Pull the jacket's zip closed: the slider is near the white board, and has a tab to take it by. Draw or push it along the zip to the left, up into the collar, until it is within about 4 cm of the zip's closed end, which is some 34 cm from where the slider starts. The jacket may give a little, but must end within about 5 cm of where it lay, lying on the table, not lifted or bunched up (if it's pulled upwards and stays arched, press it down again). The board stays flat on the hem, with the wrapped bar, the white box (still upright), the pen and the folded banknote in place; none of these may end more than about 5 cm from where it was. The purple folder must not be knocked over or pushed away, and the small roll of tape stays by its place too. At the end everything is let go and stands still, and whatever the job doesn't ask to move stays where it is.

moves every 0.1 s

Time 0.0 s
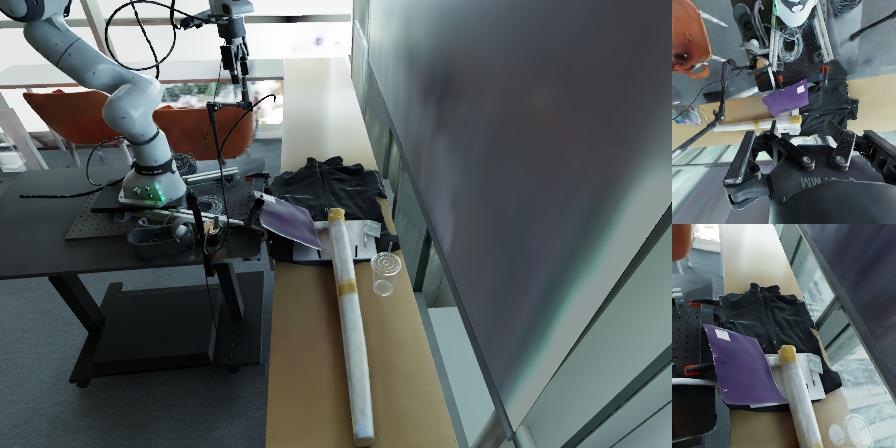C541 R433606528505600492510508599088e310550534

R508510502500504500462
R515520504501508500462
R529537509501516500465
R539551512502521500474
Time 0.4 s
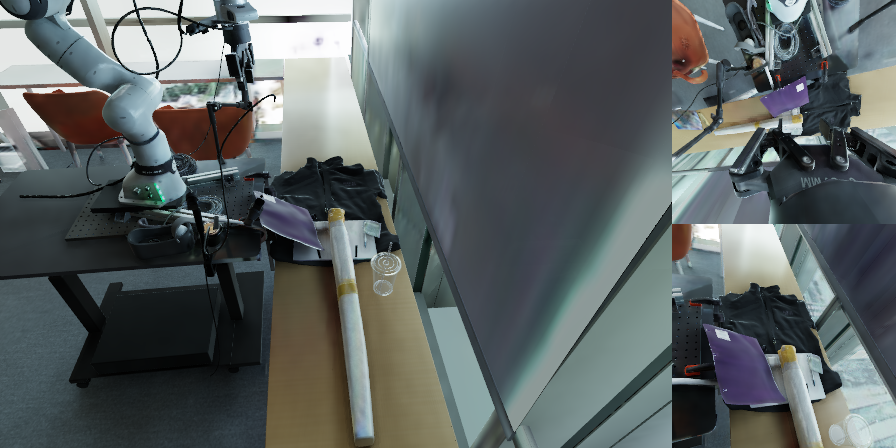C541 R437611530505600492518507598063e314548535

R548564514502526500483
R553571515502529500493
R555575515502531500500
R555576515503532500500
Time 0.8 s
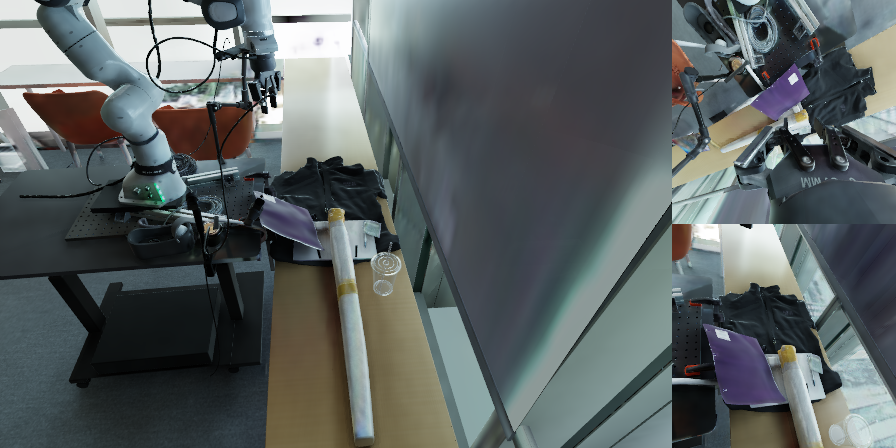C541 R451632534504600492544505590050e331542537

R554576515503532500500
R554576515503532500500
R555575515504532500500
R556575514503532501500
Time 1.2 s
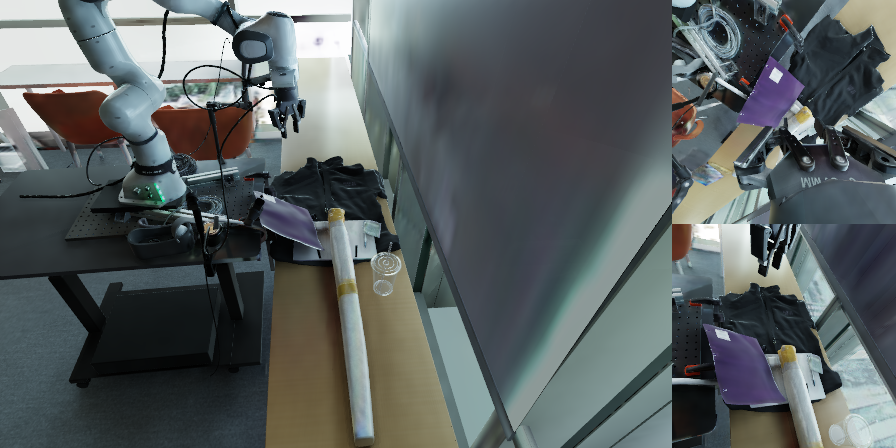C541 R465656539502600495570502571051e355541536

R556576513503532501500
R556578512502532500500
R555581512502532500500
R553583512502531500500
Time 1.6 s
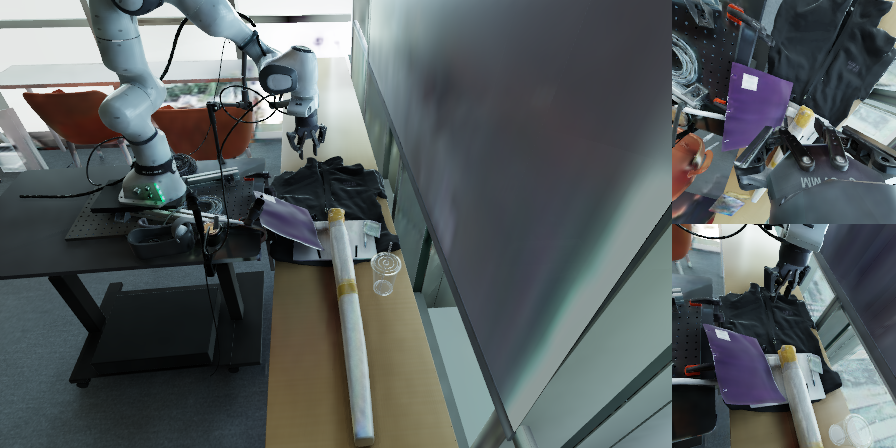C541 R478679542501600497589501545051e380547533

R548580511502529500500
R544576510502528500500
R536565508501524500500
R531555506500520500500
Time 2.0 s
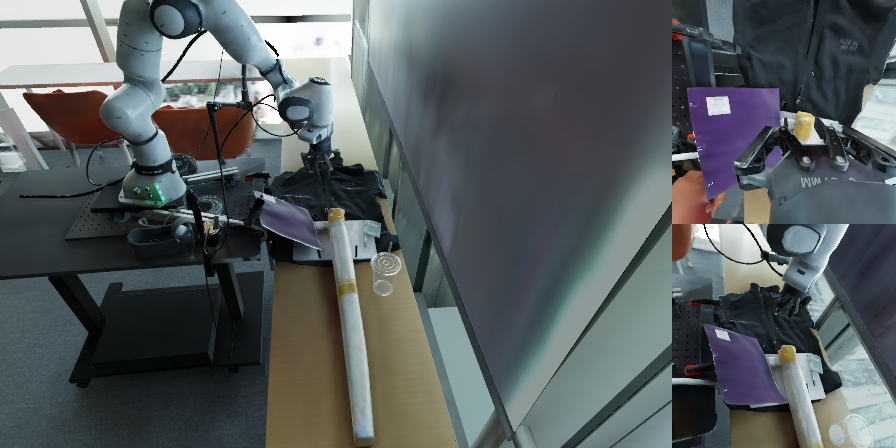C541 R488701545499600501598501520051e400558532

R525540503499515499500
R520528502499512499500
R515517500499508499500
R512509500499506499500
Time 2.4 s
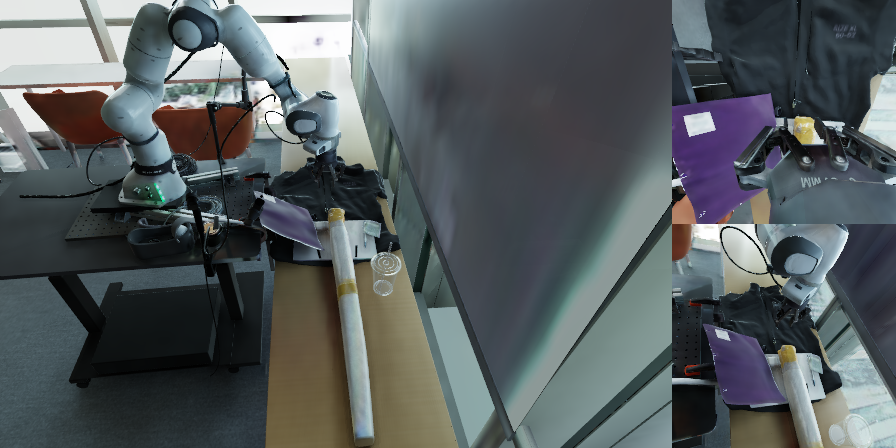C541 R492711546499600501600501509051e407565532

R509504499499504499500
R507501499499502499500
R506500500
R505500500
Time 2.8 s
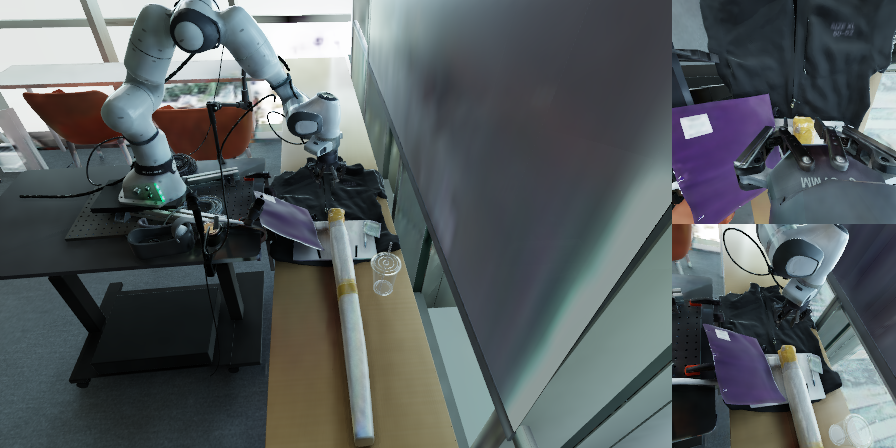C541 R492711546499600501600501508051e408566532

R504500500
R503501499
R502501499
hold
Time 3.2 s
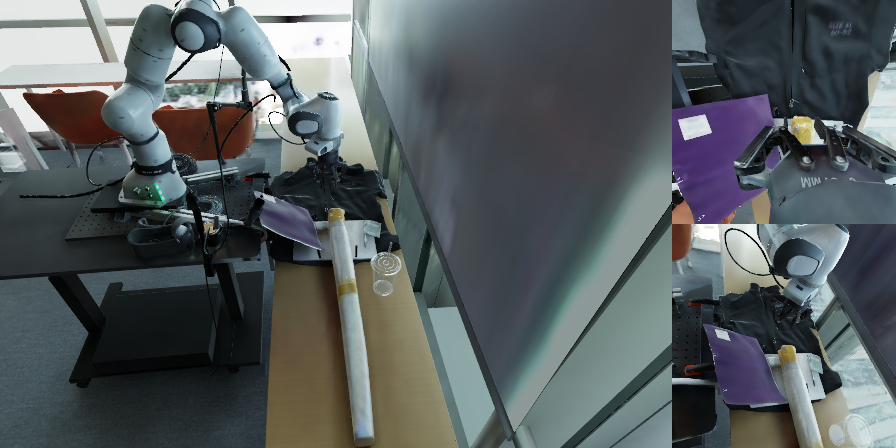C541 R493711546500600501600500507051e408566533

hold
hold
hold
hold
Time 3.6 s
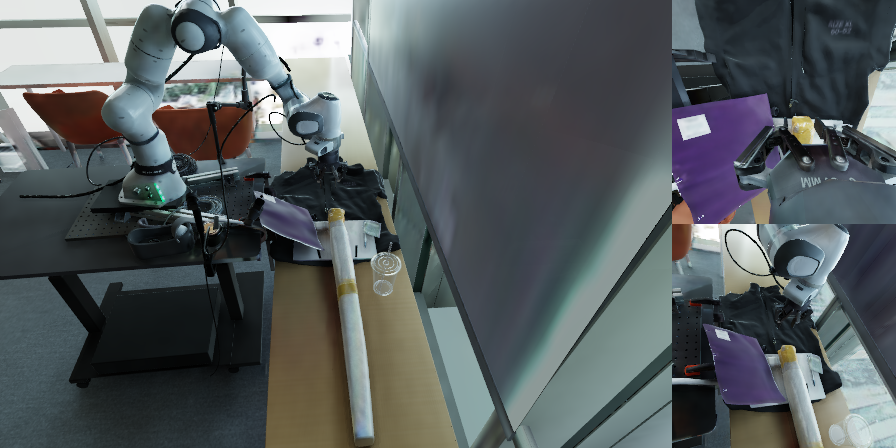C541 R494711546500600500600500507051e409567533

R499512502
R498524503
R497538504
R497547504
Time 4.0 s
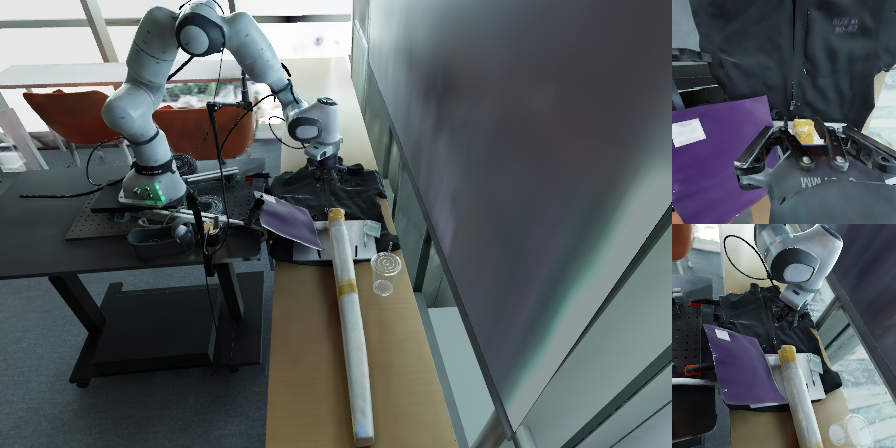C541 R493718547500600500600500507051e411570533

R499547503
R501543503
R503537502
R504530501
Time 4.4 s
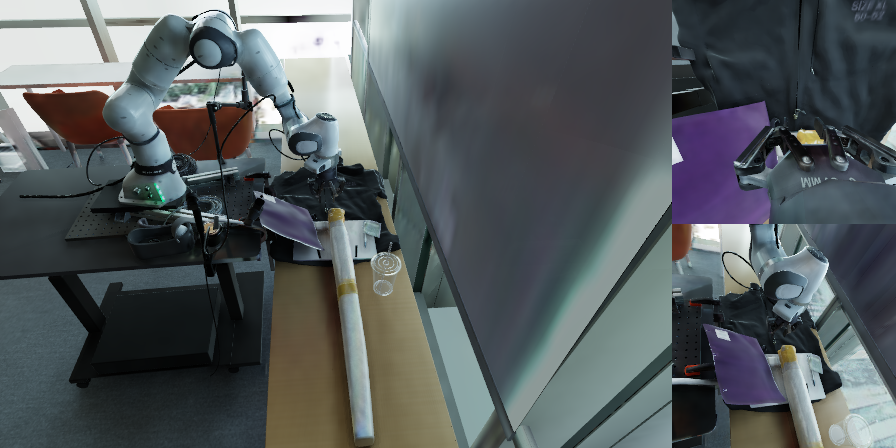C541 R492731547500600500600500507051e417578534

R504521501
R503516500
R503513500
R502512500
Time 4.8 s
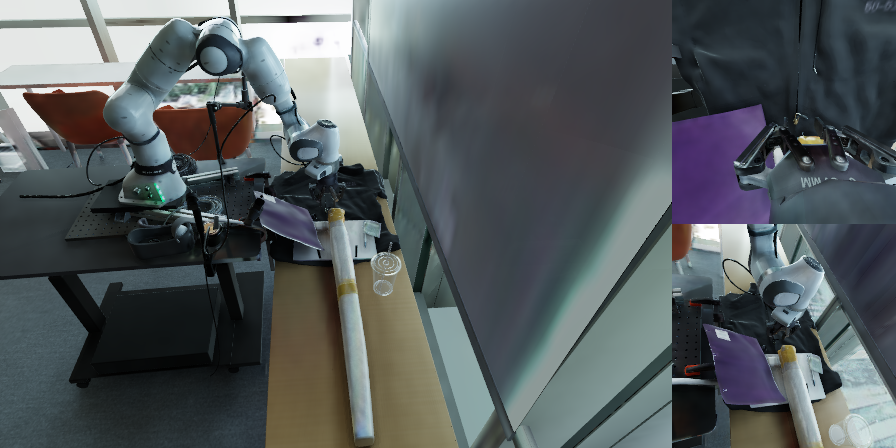C541 R492736547500600500600500507051e420582535

R502511500
R501508500
R501508500
R501508500
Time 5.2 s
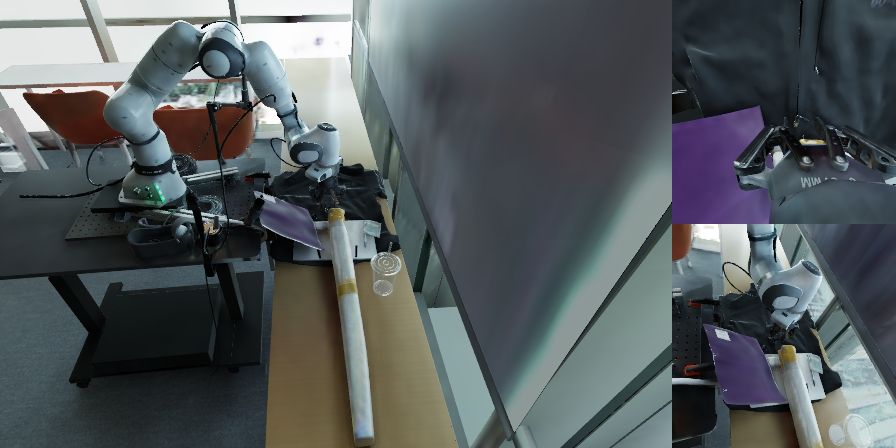C541 R492739548500600500600500507051e421584535

R501507500
R501506500
R501505500
R501503500
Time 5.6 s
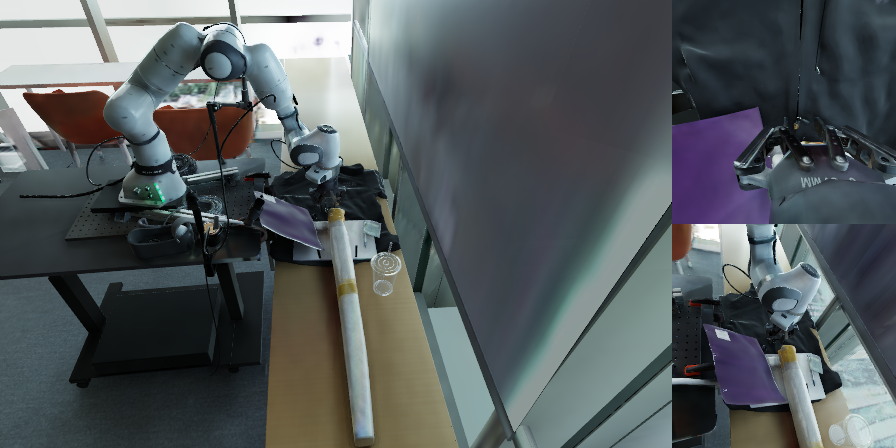C541 R492741548500600500600500507051e422586535

hold
hold
hold
hold
R499500500500500500460
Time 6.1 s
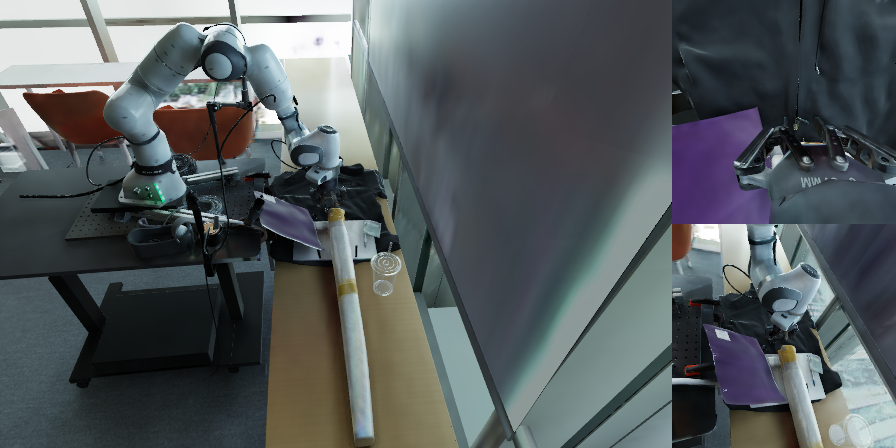C541 R493741548500600500600500507049e422586535

R499500500500500500460
R499500500500500500460
R499500500500500500462
R499500500500500500471
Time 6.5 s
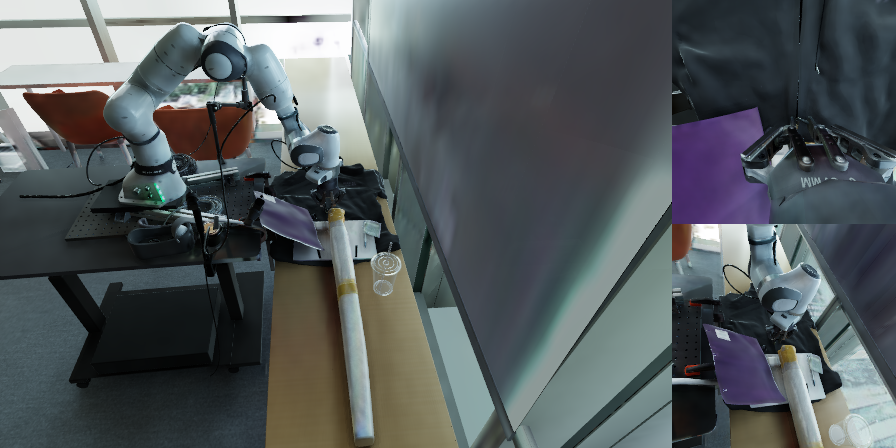C541 R493741548500600500600500507027e422586536

R499500500500500500474
R499500500500500500474
R499500500500500500474
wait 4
R499500506
R498500512
R496500525
R495499536
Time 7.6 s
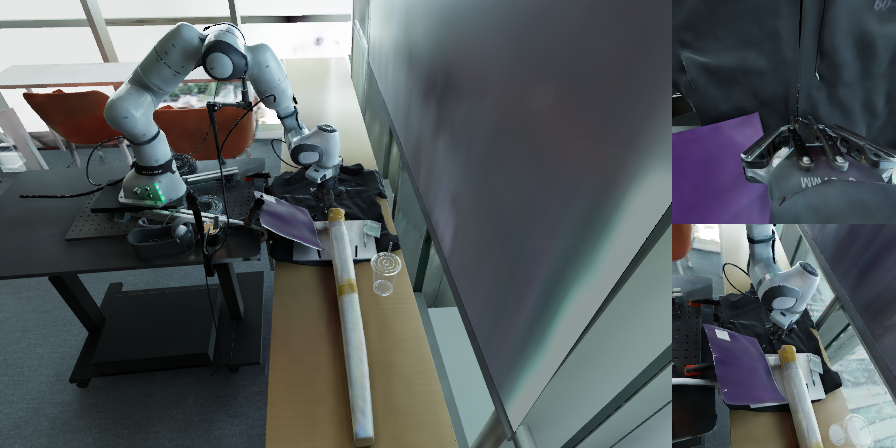C541 R492741551500600500600500507027e422586538

R493499545
R493499550
R494499546
R494499546
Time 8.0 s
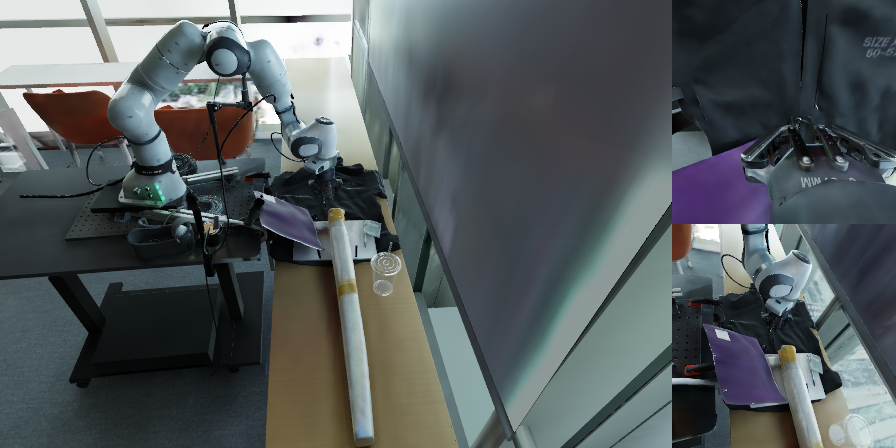C541 R490741563500600500600500507027e421586544

R496499546
R497499543
R497499545
R497500548
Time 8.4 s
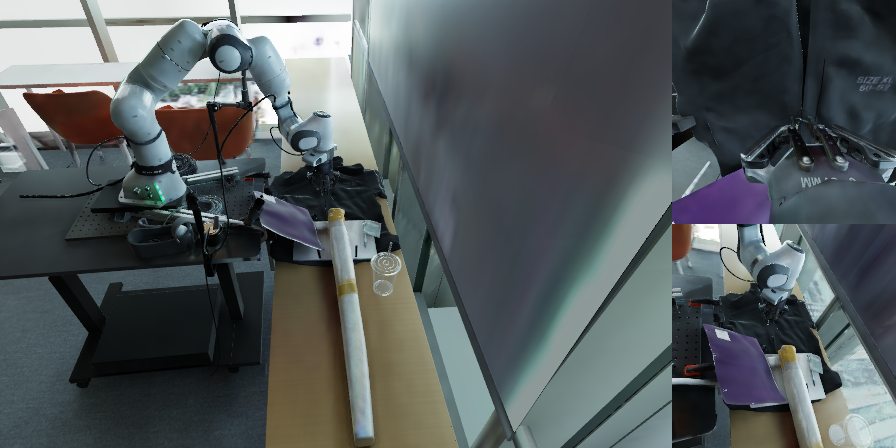C541 R488741577501600500600499507027e420586551

R498500545
R498499548
R498498549
R498497546
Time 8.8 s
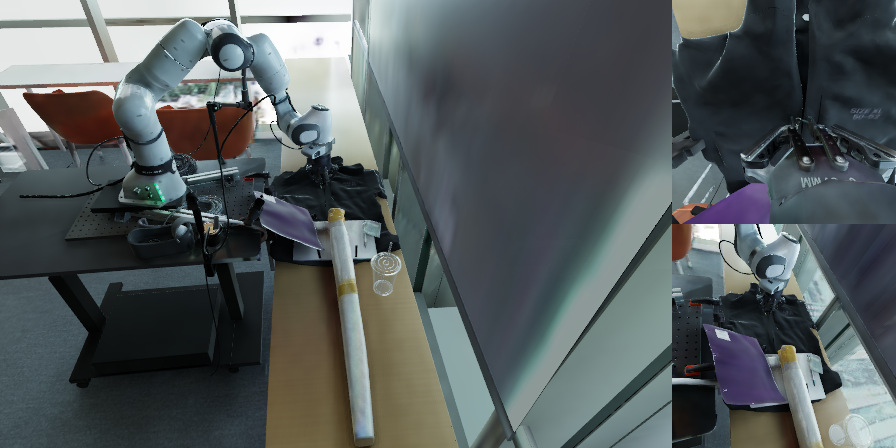C541 R486741590501600500600499507027e418588558

R498497548
R497497549
R498497547
R497497549
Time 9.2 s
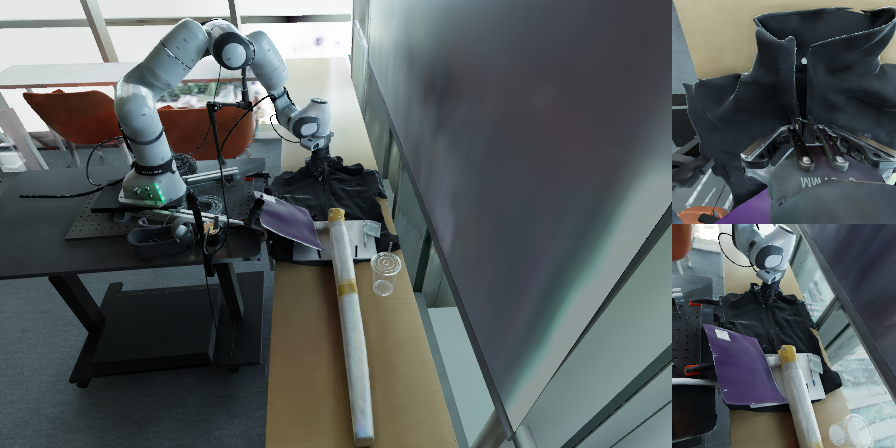C541 R485740603501600499600499507027e416589564

R497497550
R497497547
R497497546
R498498542
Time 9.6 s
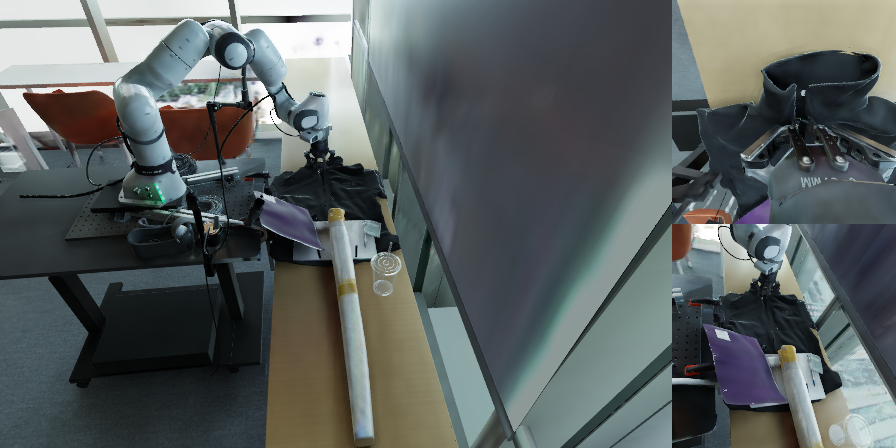C541 R483739616501600499600499507027e414591570

R499499537
R500500527
R500500523
R500500520
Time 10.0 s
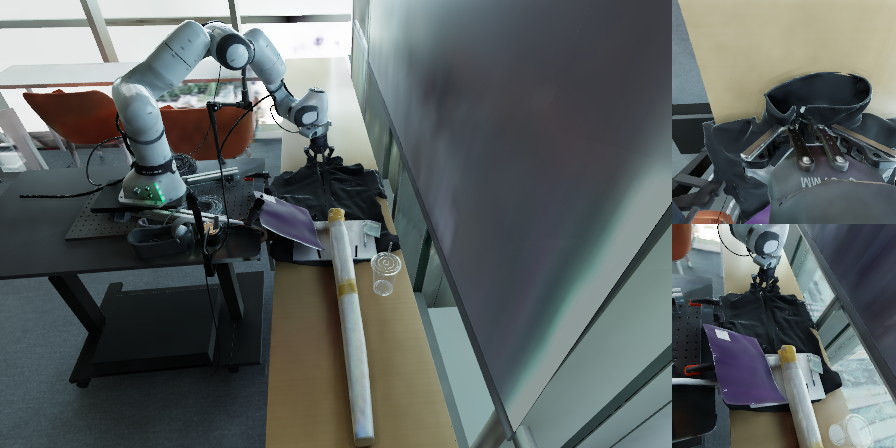C541 R483738623502600499600498507027e413593573

R500500520
R500500519
R500500515
R500500514
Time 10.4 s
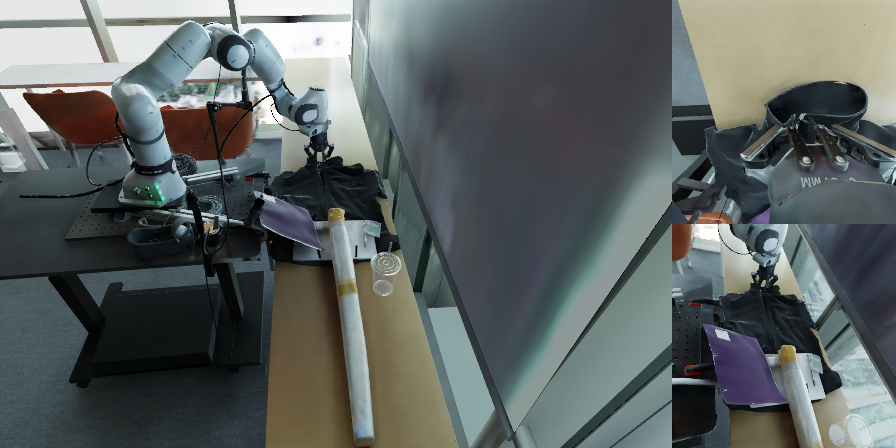C541 R483738627502600499600498507027e413594575

R499500514
R499500514
R499500514
R499500513
